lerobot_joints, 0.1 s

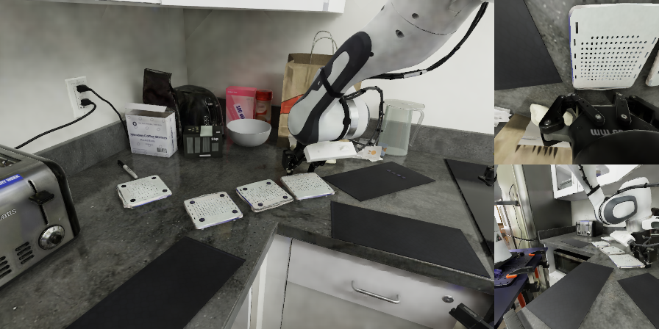R joints -10 49 4 -97 -7 163 -1, 731 -66 11, 28 -1 -96, 4 100 0, 67. Camera 42 357 447, 84 -30 -46, -33 -95 3
{"j1.pos": -9.9, "j2.pos": 49.5, "j3.pos": 4.5, "j4.pos": -97.1, "j5.pos": -6.6, "j6.pos": 163.1, "j7.pos": -0.6, "grip.pos": 76}

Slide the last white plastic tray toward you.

{"j1.pos": -10.3, "j2.pos": 45.0, "j3.pos": 4.8, "j4.pos": -99.8, "j5.pos": -6.3, "j6.pos": 160.5, "j7.pos": -0.6, "grip.pos": 75}
